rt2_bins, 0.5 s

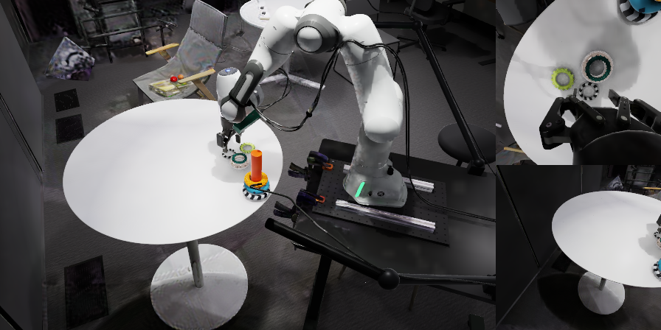R 538 -81 56, -2 0 -100, 36 93 -1, 78. Camera 82 1045 1045, 24 -70 -67, -95 -32 0

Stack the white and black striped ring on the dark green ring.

0 135 122 113 128 126 160 0
